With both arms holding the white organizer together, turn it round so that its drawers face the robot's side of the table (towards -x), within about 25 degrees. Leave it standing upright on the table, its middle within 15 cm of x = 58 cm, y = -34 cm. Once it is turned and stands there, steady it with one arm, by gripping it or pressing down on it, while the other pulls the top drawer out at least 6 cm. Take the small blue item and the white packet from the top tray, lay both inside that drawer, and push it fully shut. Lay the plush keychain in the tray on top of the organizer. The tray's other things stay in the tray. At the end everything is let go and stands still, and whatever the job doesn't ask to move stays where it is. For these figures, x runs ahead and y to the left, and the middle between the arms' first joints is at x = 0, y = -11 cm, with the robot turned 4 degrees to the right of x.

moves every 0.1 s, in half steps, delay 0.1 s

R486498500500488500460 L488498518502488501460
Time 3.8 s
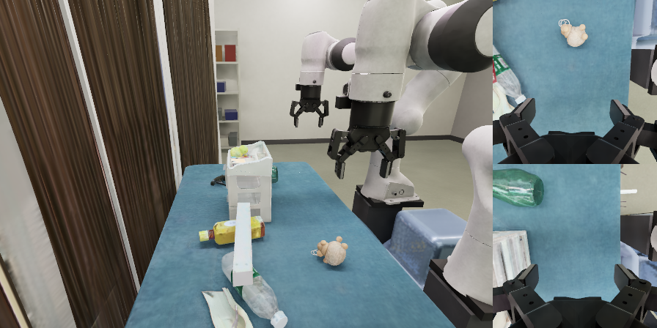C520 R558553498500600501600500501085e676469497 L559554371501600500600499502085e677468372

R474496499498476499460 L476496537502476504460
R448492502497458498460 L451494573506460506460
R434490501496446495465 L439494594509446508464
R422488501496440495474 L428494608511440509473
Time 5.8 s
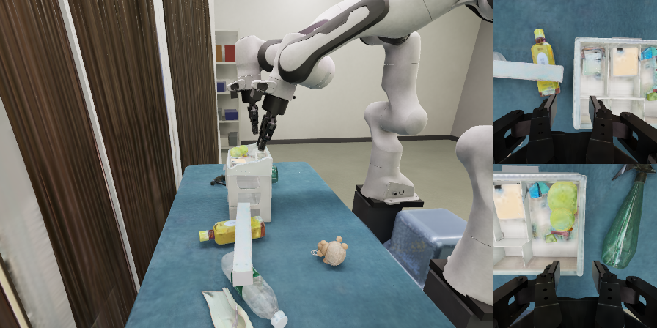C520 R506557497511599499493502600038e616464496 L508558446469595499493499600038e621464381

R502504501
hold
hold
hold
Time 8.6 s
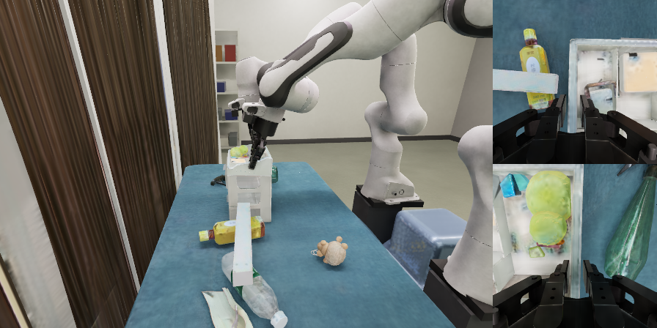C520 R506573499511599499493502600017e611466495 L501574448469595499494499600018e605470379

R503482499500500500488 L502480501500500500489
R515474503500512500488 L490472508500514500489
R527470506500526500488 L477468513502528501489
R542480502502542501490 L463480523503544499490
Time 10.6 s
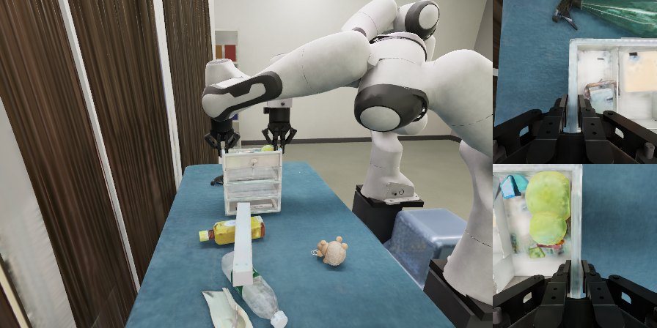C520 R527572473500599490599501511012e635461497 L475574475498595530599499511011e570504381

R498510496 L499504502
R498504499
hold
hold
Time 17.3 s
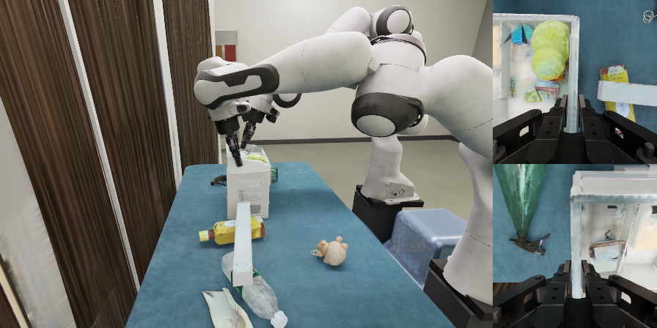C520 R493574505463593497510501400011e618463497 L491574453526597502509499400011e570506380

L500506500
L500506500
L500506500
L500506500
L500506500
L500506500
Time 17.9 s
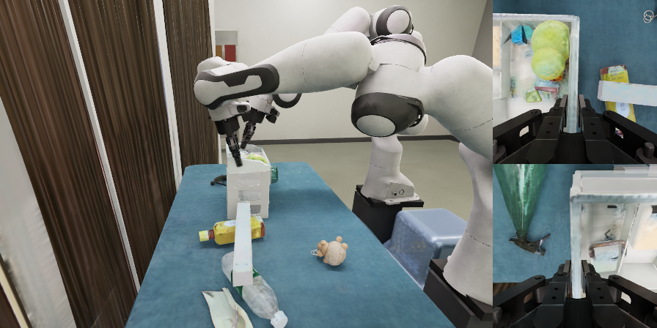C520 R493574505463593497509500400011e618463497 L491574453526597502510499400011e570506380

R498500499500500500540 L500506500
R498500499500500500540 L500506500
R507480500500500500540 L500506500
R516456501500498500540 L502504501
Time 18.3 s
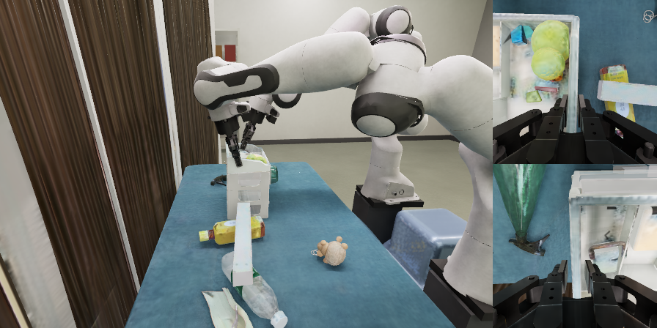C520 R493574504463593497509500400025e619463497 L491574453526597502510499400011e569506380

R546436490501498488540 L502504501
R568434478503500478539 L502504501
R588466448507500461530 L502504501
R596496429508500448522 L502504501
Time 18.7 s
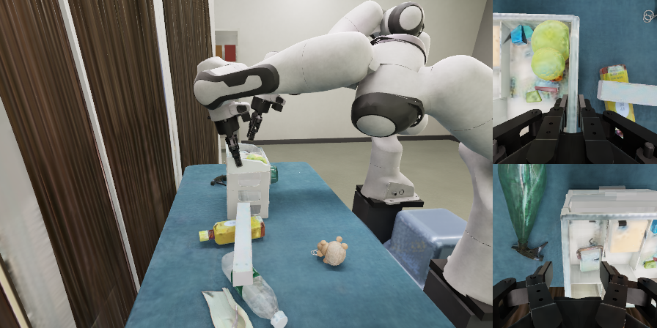C520 R503563500473596497509499400058e628461500 L491574453526597502510499400011e569506380

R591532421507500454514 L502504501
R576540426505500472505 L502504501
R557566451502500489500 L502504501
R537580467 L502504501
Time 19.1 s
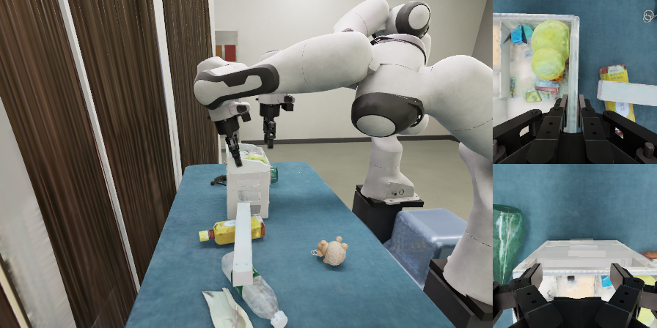C520 R520570484500600500510500400076e629461498 L491574453526597502510499400011e569506380

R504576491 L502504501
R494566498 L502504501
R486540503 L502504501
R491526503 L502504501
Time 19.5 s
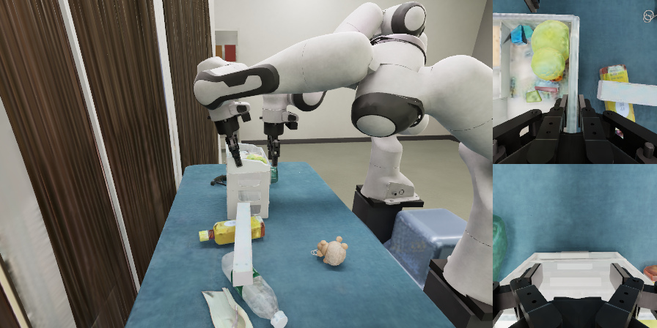C520 R522585481500600500509500400076e624462495 L491574453526597502510499400011e569506380

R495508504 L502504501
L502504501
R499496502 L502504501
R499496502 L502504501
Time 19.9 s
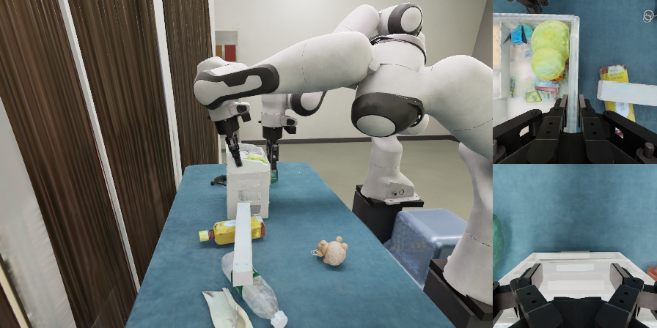C520 R521588481500600500509500400076e621463494 L491574453526597502510499400011e569506380

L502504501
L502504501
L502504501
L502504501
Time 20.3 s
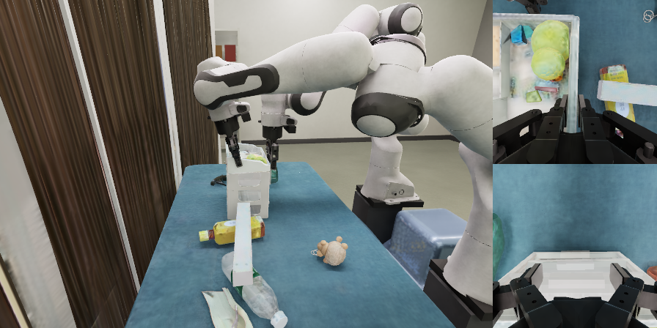C520 R521588481500600500509500400076e621462494 L491574453526597502510499400011e569506380

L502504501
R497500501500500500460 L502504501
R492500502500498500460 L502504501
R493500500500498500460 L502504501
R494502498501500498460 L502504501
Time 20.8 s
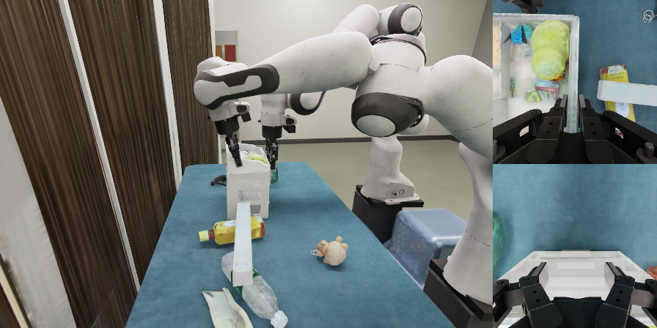C520 R521587481500600500510500401064e621462494 L491574453526597502510499400011e569506380

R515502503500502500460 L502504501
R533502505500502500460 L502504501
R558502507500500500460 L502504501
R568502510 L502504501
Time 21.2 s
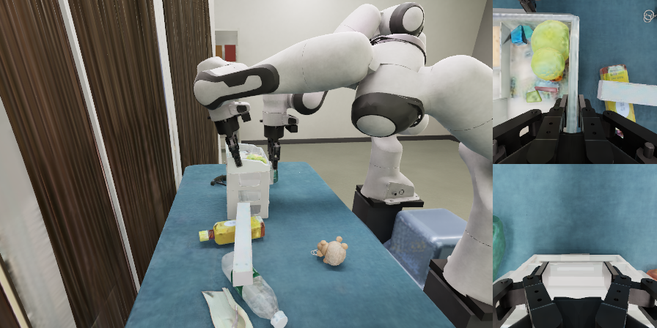C520 R523587482500600500510500401058e623462495 L491574453526597502510499400011e569506380

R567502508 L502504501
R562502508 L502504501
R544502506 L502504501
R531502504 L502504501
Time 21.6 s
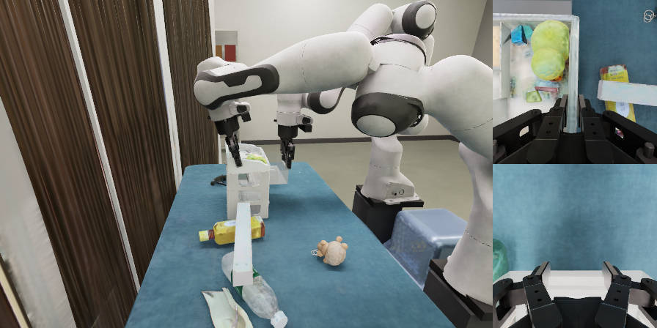C520 R537587483501600500510500401058e635461499 L491574453526597502510499400011e569506380

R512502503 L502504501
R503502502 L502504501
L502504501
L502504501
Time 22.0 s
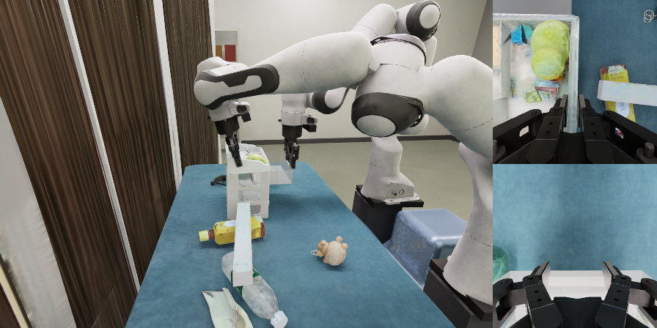C520 R540587484500600500510500401058e638460500 L491574453526597502510499400011e569506380

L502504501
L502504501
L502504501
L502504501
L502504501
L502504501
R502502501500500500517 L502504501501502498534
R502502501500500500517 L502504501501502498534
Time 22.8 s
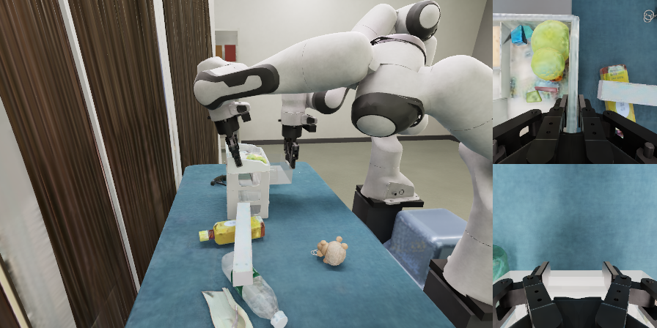C520 R540587483500600500510500401058e638460500 L491574453526597502510499400011e569506380

R502484501500500500517 L496482499501500498534
R504466498500500500511 L488456499500498500525
R499432494500490500500 L494418487499502504517
R493416496501478498500 L504406476499508509509
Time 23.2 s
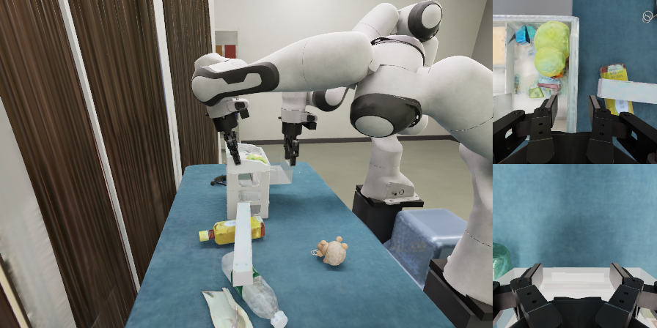C520 R540583484499600500512500401075e640461501 L489569453526597503509500400040e570505380

R468430493499454497500 L529434457500510514500
R474470492499466497500 L540478455499508512500
R462488492498460499500 L561508445501510517500
R480492494498470499500 L543506464501508513500
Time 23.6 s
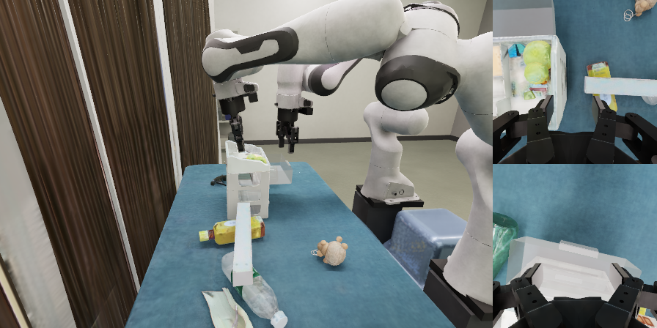C520 R535572483500600501533501406075e643461502 L493558446518598501504500400045e577493373

R462472492498460499500 L567494444501514517500
R454476493499440497500 L583496430499520519500
R440478489498434499500 L600508415501520520500
R467488492498464499500 L571510441499512512500
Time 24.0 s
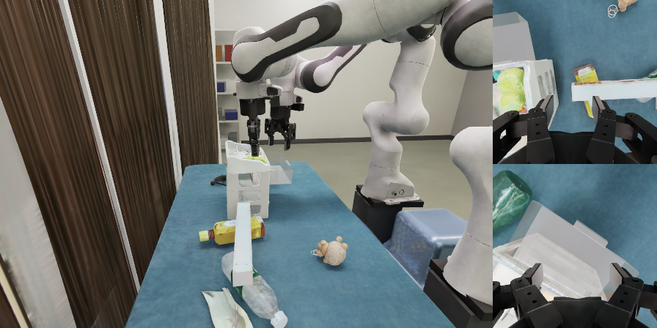C520 R526569483499600501568501427075e637461500 L507559433505600500491500400045e595477360

R474490492498466499500 L551502464503510507500
R488492492498474499500 L539500473501510503500
R471494493498470499500 L567518446499516502500
R484500494499478497500 L549516466499514502500
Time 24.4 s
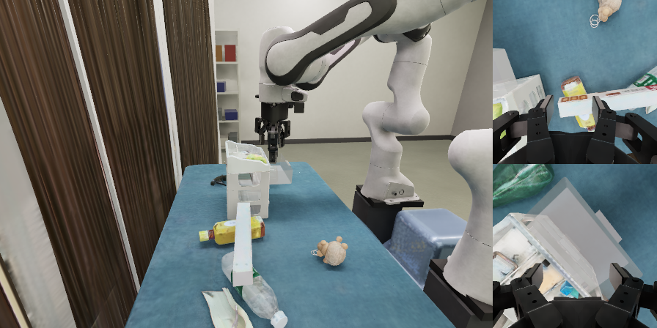C520 R521567482499600501584501445075e631461499 L519561424501600500483500401045e613468355

R475498488498470499500 L566516452501516503500
R469496489498456499500 L583522438502520501500
R458496491498450499500 L610532422502524501500
R458500491499452497500 L600532423502524501500
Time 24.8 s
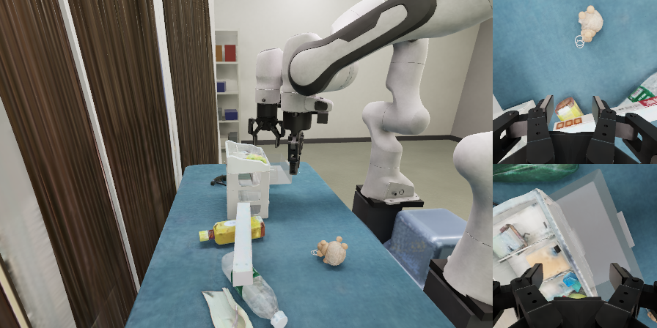C520 R515567481499600501595501470075e626462497 L535566413501600500470500405045e623470340

R462498489498454499500 L593528430499524502500
R469496489497462498500 L577522443499518502500
R476496493497468498500 L564518451501516503500
R483498493498478499500 L542512466499512502500
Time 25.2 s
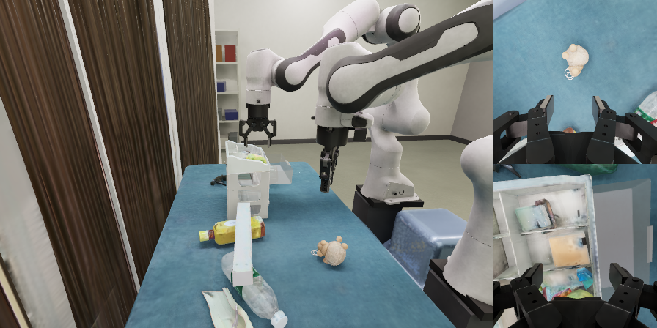C520 R507568480499600501600501501075e619463494 L553572400501600501456501410045e636479320

R489496491498486499500 L530506477497506501500
R498496492498492499500 L509500489
R500496493 L502498494
R502496494 L497498498
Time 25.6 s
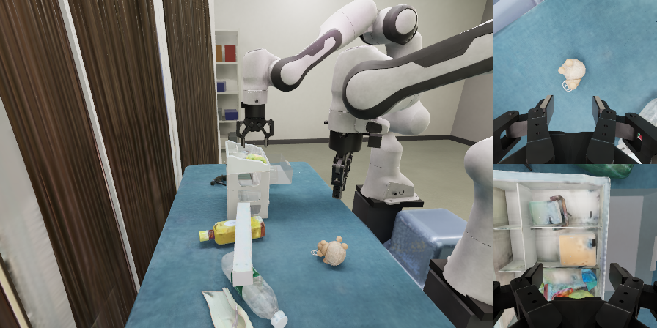C520 R505568480500600501599500510075e617464493 L558574396501600500452500412045e642483315

R502496494 L497498498
R502496494 L497498498
R502496494 L497498498
R501498496
hold
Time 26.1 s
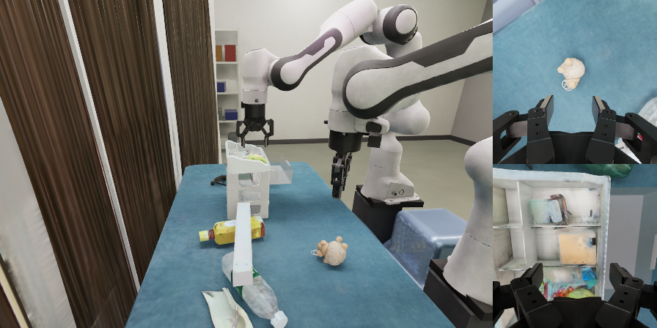C520 R505568480500600500599500510075e617464493 L558574396500600500452500412045e642483315

hold
hold
R502504494500500500460
R501508488500500500460
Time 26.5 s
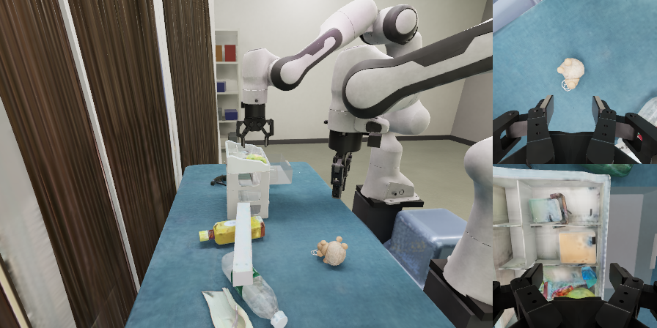C520 R505568479500600500599500511075e617464493 L558574396500600500452500412045e642483315

R500516478500502500463
R497522472502502501472
R498522470502500501481
R500518476500500500490
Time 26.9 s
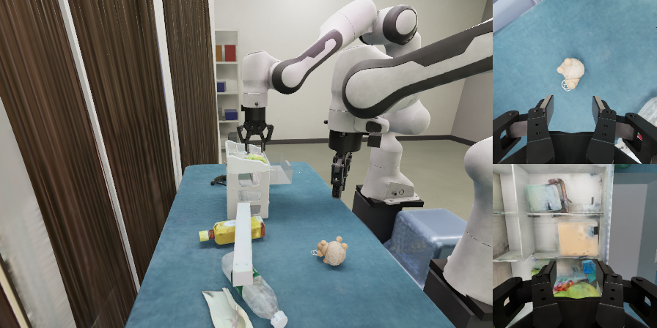C520 R505571475500600500599500510041e616464491 L558574396500600500452500412045e642483315

R499518490
R498522499
R497522501
R499516502
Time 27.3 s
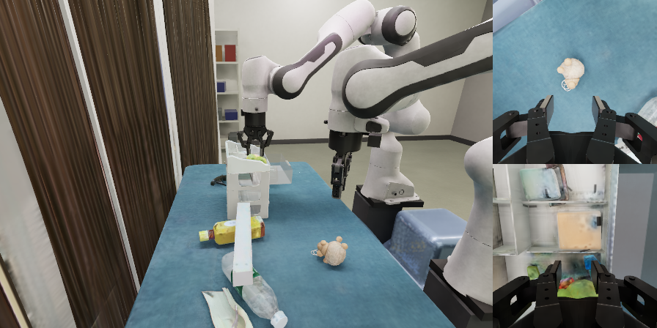C520 R505574472501600500599499510035e614465490 L558574396500600500452500412045e642483315

R500510500
R500510500
R494508498
R489508498
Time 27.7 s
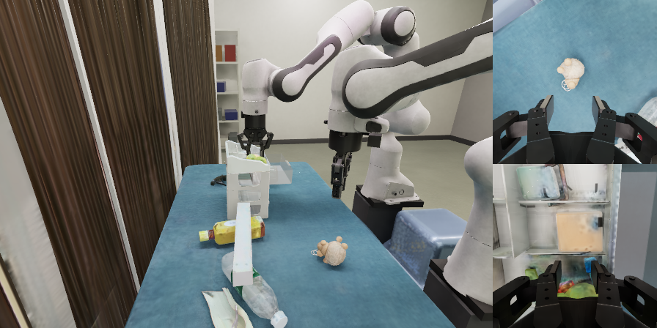C520 R505576473501600500599499510035e613465490 L558574396500600500452500412045e642483315

R475508498
R466510497
R462510499
R466510501
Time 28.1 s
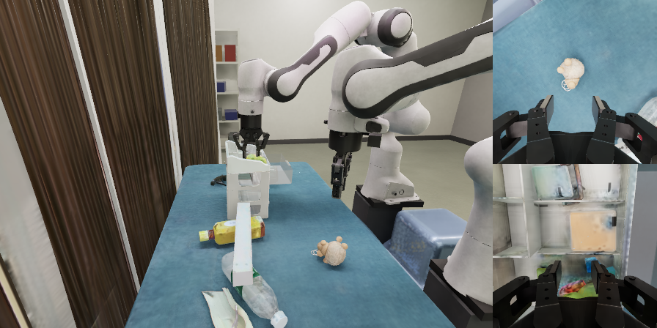C520 R501576472500600500599500510035e610466488 L558574396500600500452500412045e642483315

R477506502
R489504502
R502494501
R504486501
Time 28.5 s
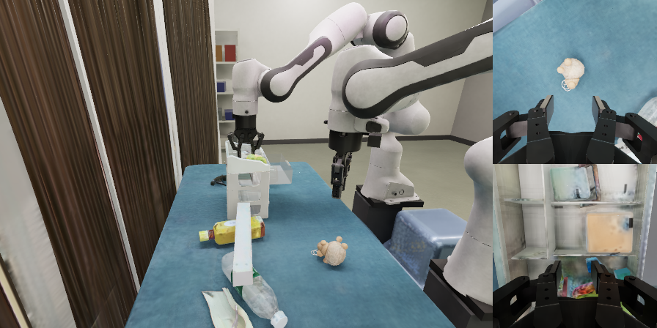C520 R497576472500600500599500510035e607468487 L558574396500600500452500412045e642483315

R522484503
R537490506
R534504506
R519510503
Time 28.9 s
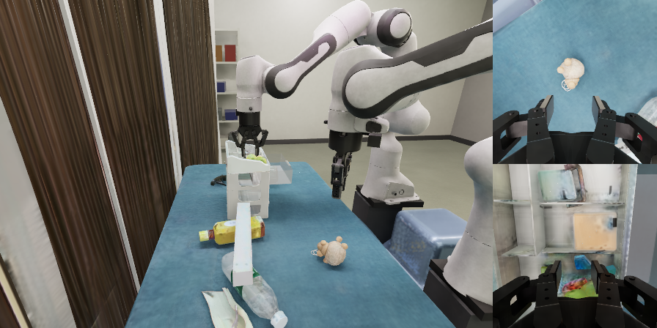C520 R500573472501600500599499510035e610466489 L558574396500600500452500412045e642483315

R504520501
R500526500
R497524501
R498518499
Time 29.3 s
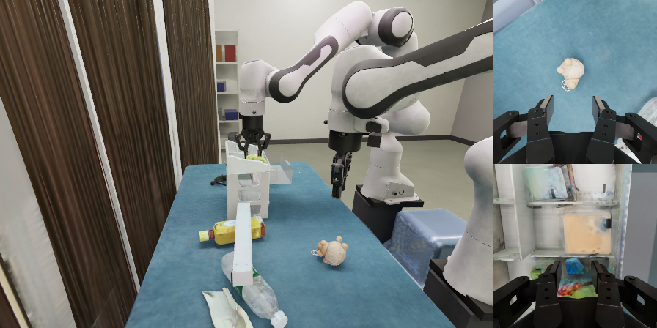C520 R503577473501600500599499510035e611466489 L558574396500600500452500412045e642483315

R500506500
hold
hold
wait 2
R500502500502500501465
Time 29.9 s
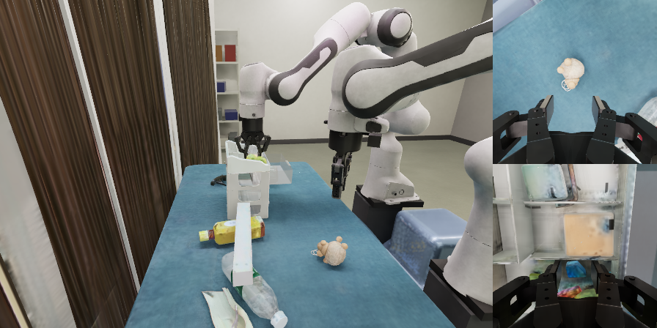C520 R503579473500600500599500510035e610466489 L558574396500600500452500412045e642483315

R500502500502500501465
R500500500500500500468
R500500500500500500477
R500480500500500500481
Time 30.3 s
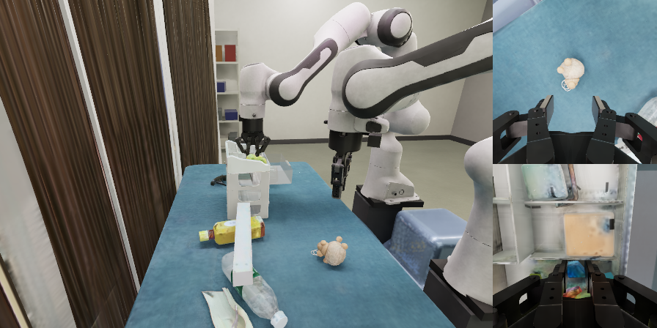C520 R503579473500600500599500510020e611466489 L558574396500600500452500412045e642483315

R501460498500500500481
R510444499500518500481
R522448500500536500490
R536472500503554499490
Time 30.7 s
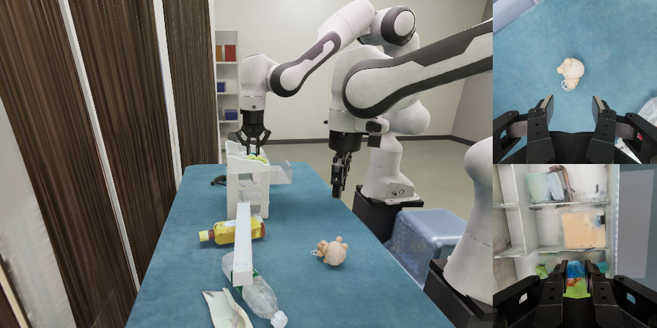C520 R504571472500600499600500501020e614465491 L558574396500600500452500412045e642483315

R544488498501566498490
R547498498503572499490
R545496497502572501490
R544500496502572501490
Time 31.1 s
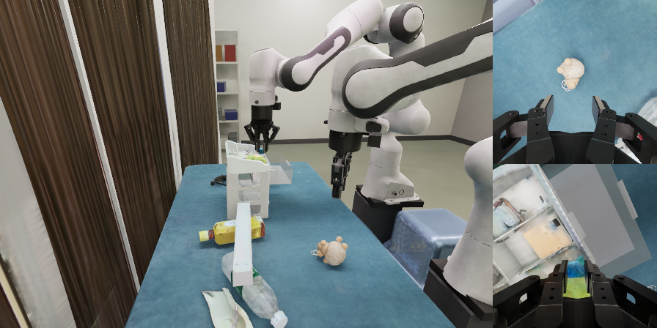C520 R512568472501600500588499453020e622462494 L558574396500600500452500412045e642483315

R545506497502572501490
R542514499502572501490
R543516497502572501490
R538534497501570503490
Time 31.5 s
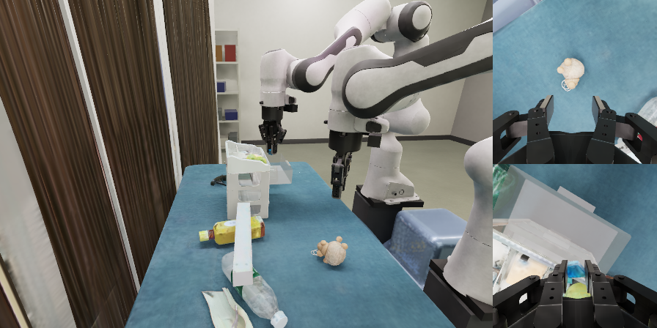C520 R521569471501600500552500414020e629461496 L558574396500600500452500412045e642483315

R536548497502570501490
R520574499502548501490
R506586499500526500490
R493580500499510502490
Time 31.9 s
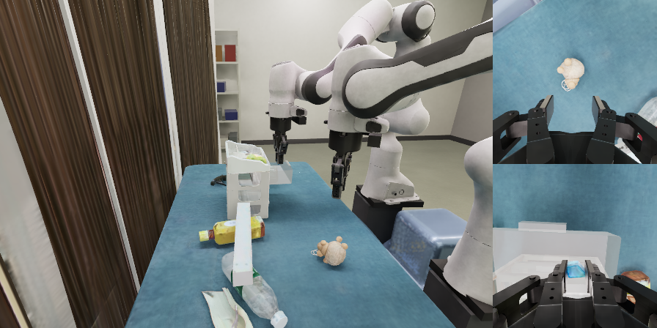C520 R528580471501600500513500401020e630461496 L558574396500600500452500412045e642483315

R496562499
R497528498
R498518499
R498510499
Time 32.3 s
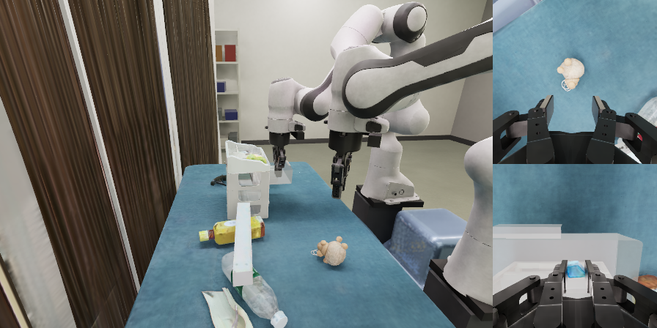C520 R527591471500600500510500400020e623462493 L558574396500600500452500412045e642483315

R498506499
hold
hold
hold
R500500500500500500515
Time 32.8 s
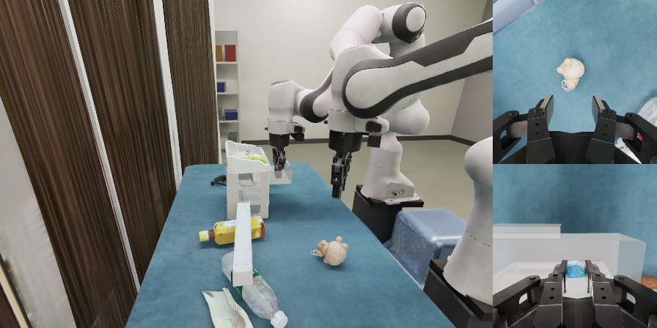C520 R527592471500600500510500400020e622462493 L558574396500600500452500412045e642483315

R500498500500500500515
R500476500500500500515
R500452500500500500507
R500408507501482498500
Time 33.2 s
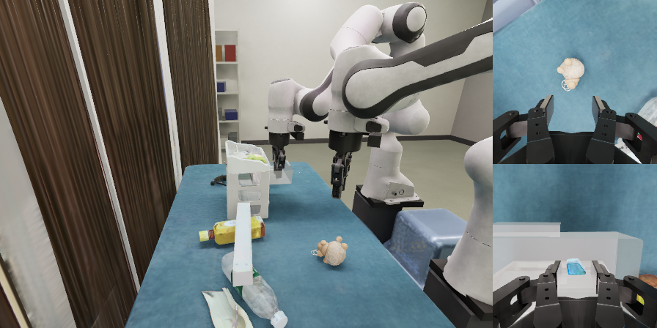C520 R527590471500600500510500401034e624462493 L558574396500600500452500412045e642483315

R499386516501464498500
R486408524501442498500
R473446530500426500500
R460486531501420498500
